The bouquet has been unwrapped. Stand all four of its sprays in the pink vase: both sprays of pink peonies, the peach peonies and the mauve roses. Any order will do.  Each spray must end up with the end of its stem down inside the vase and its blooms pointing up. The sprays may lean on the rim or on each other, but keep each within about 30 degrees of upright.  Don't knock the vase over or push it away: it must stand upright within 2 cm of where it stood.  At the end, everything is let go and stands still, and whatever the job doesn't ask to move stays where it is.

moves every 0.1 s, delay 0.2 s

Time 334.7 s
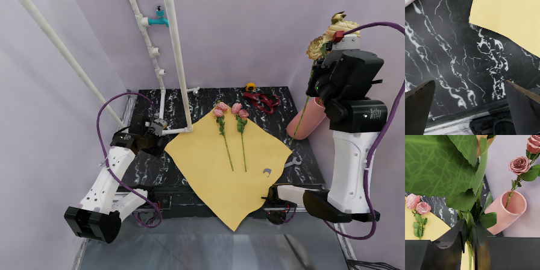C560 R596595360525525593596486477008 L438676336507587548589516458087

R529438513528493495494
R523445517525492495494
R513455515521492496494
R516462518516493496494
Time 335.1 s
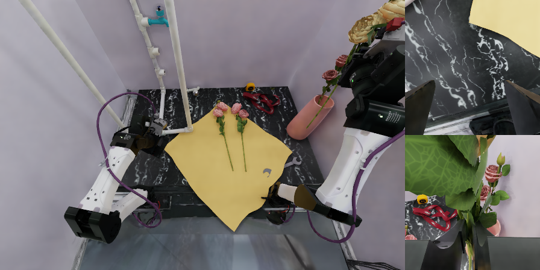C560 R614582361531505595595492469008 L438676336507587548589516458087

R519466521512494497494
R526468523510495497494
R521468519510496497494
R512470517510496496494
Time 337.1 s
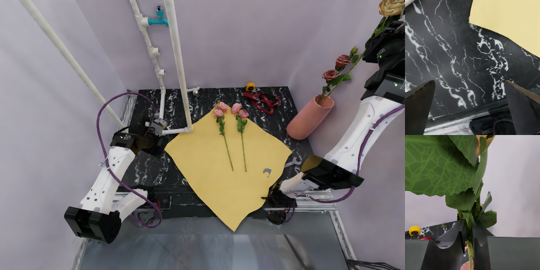C560 R634574380527493596596496472008 L438676336507587548589516458087

R497484498505499497494
R498492499503499499494
R500498500
R501502501
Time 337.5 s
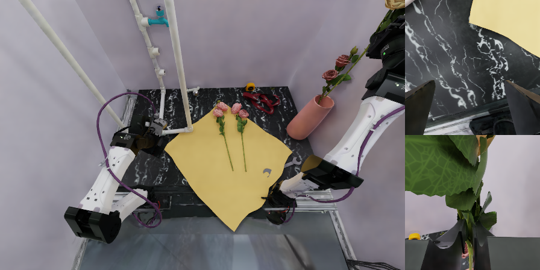C560 R633569379526487596596495473008 L438676336507587548589516458087

R501504501
R501504501
R501504501
R501504501
R501504501
R501504501
R501504501
R501504501
R501504501
R501504501
R501503501
R501504501
R501503501
R500503501
R500502500
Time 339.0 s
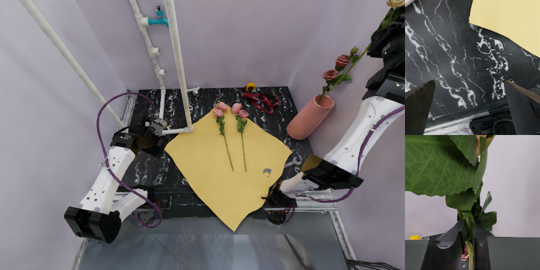C560 R633568379526485595596495473008 L438676336507587548589516458087

hold
hold
hold
hold
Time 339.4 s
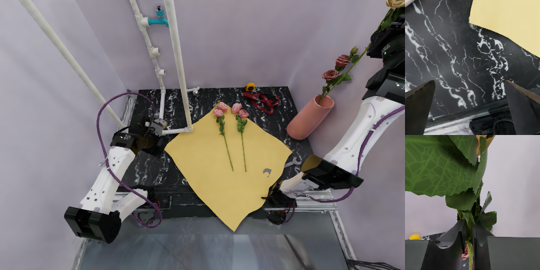C560 R633569379526486596596495473008 L438676336507587548589516458087

hold
R502503497
R503506493
R503510492
R498503489503500498494
R491497487506499495494
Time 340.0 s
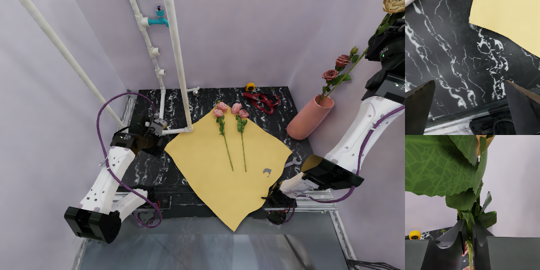C560 R636574380527491596596497473008 L438676336507587548589516458087

R489493487508499494494
R491500488508499493494
R494507491508500493494
R497515494507500493494
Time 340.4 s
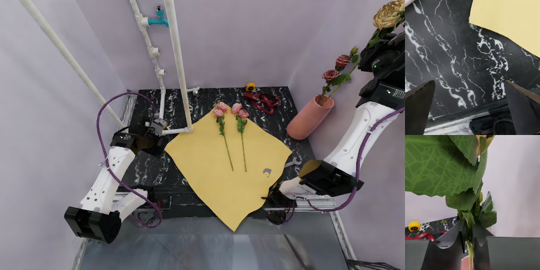C560 R636583379527494596596498473007 L438676336507587548589516458087

R498518497506500492494
R498510498506500491494
R498509499505500490494
R498510499505500489494
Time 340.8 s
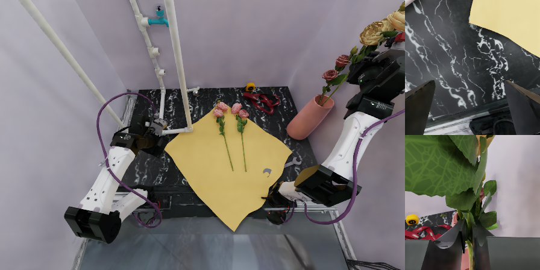C560 R636597379527496596596498473007 L438676336507587548589516458087

R497515500504500488494
R496506499504500489494
R496506502504500489494
R495507503504499488494
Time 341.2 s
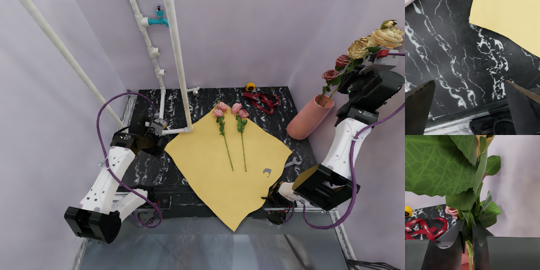C560 R637609380527499596596495473007 L438676336507587548589516458087

R496516504502500488494
R495510504502500490494
R494509505502500489494
R495510507503500489494
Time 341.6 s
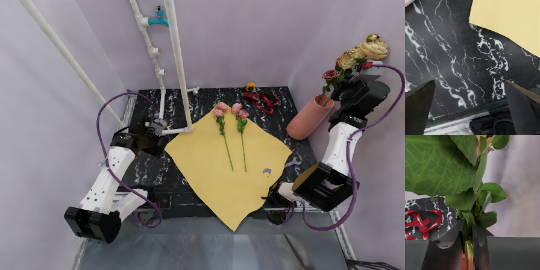C560 R638620381526502596596491474007 L438676336507587548589516458087

R495518508502500489494
R496514507501501490494
R497509508502501490494
R497505508503501491494
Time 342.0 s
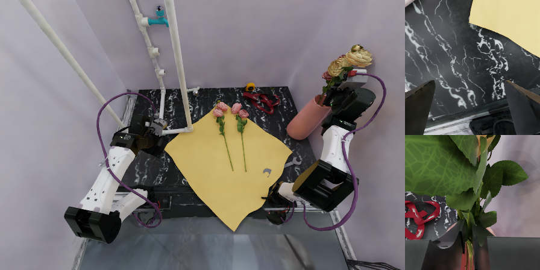C560 R637630382525504597596486475007 L438676336507587548589516458087

R498508509502501492494
R498509508501501493494
R498505507501501493494
R498501506502501494494
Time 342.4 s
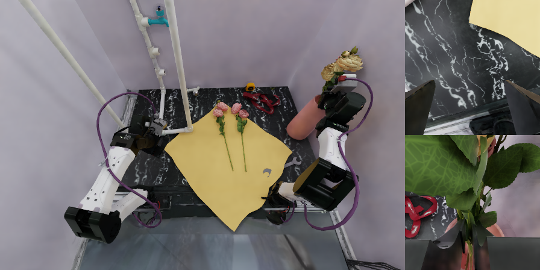C560 R636636384526505597595482476007 L438676336507587548589516458087

R498499506503500494494
R498500506503500495494
R498501506502500495494
R497501506502500495494
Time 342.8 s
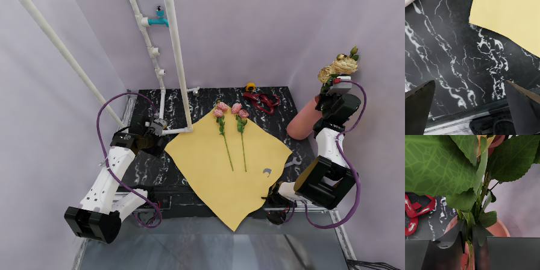C560 R636640385526506596595479476007 L438676336507587548589516458087

R497498505502500495494
R497496504502500495494
R498496504502500496494
R498496504502500497494
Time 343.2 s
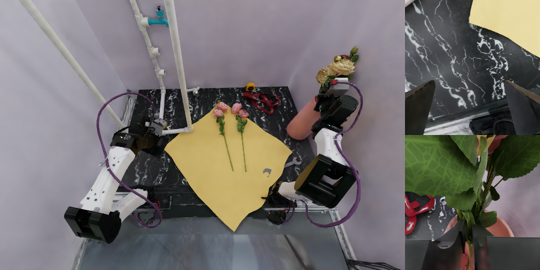C560 R636641385526505596595478476007 L438676336507587548589516458087

R498496504502501497494
R498496503502500497494
R498496502502500497494
R499497502
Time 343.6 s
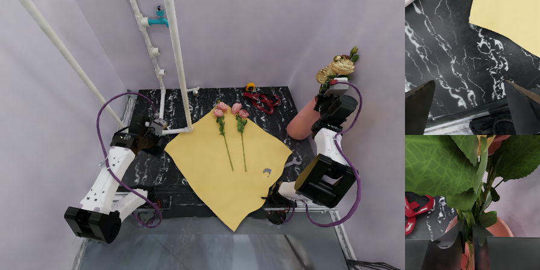C560 R636641386526505596594477476007 L438676336507587548589516458087

R499497501
R499497501
R499498500
hold
